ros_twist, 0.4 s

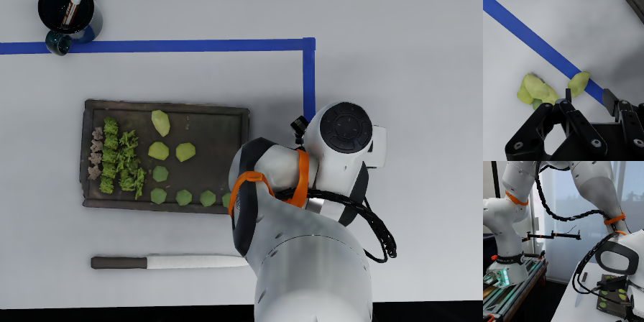R 511 -186 52, -3 -1 -100, 86 52 -3, 50. Camera 450 -32 1117, 7 -1 -100, -15 -99 0

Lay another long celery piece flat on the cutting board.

twist: {linear: {x: -0.007, y: -0.017, z: 0.000}, angular: {x: 0.00, y: 0.00, z: -0.22}}
gripper: {position: 0.051}
